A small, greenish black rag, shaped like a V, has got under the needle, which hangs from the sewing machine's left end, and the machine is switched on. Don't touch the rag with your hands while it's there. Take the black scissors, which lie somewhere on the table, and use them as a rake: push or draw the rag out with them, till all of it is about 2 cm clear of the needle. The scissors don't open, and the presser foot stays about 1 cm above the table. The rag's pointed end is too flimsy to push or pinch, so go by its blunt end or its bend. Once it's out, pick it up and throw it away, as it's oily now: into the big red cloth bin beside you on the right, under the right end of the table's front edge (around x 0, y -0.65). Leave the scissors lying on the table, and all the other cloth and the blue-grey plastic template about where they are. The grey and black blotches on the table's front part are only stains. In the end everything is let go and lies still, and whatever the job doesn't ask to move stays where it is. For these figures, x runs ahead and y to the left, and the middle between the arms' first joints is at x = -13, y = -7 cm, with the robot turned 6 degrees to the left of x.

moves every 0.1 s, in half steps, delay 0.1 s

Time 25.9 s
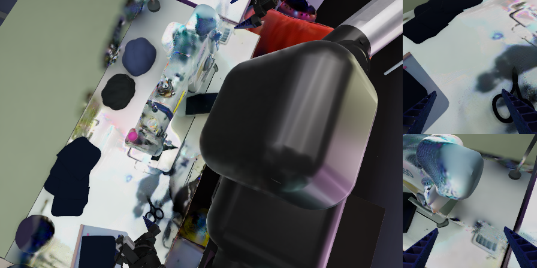C579 R525674395420560493489498599104e606594349 L436712206450562561581508558103e504618134

L572520525504524494500e464478501
L567514517503522492500e473482502
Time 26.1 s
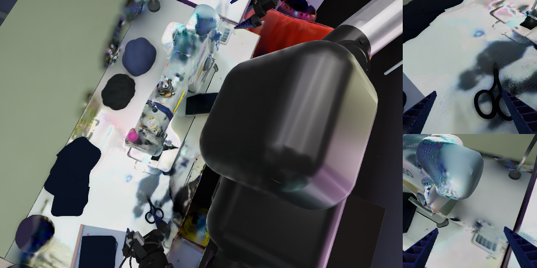C579 R525674395420560493489498599104e606594349 L443714209457562566586506550103e500615134

L553510509503516492500e481486501
L529504504503508497500e489492500
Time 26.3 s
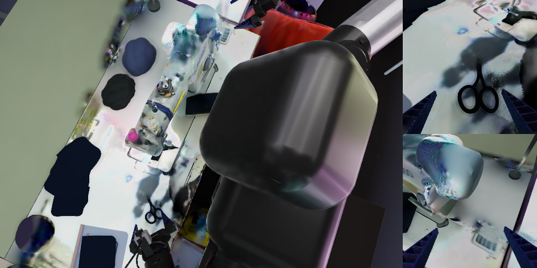C579 R525674395420560493489498599104e606594349 L449715211464562570589502545103e498614134

L511502500e496498500
hold
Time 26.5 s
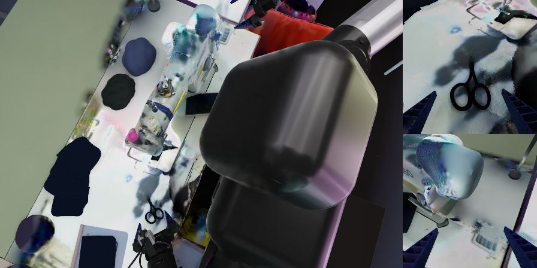C579 R525674395420560493489498599104e606594349 L451715211464562570590502544103e498613134

hold
hold
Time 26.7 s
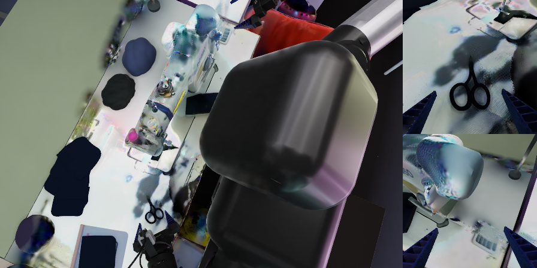C579 R525674395420560493489498599104e606594349 L451715211464561570590502544103e498613134

hold
L500504500
L500506500500502500500
L500506500
